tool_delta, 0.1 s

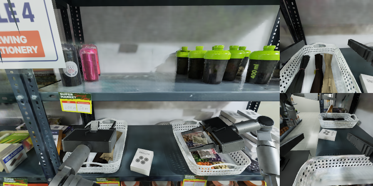R 205 369 424, -95 31 2, 2 0 100, 92. L -167 318 482, 4 14 99, 100 0 -4, 92. Base. Camera 516, 0 33 94, 100 1 0

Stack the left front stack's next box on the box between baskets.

R492511450479500508500 L500500500500500500500 B500500501
